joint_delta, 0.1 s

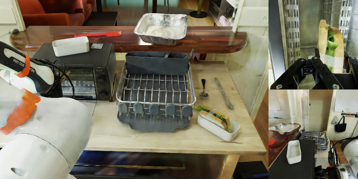R joints -83 -46 138 -124 -139 137 100, 478 470 112, 89 38 -25, -24 -10 -97, 38. Camera -154 -254 713, 72 35 -60, 43 -90 -2

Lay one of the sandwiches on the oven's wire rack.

R488493502511482505513511
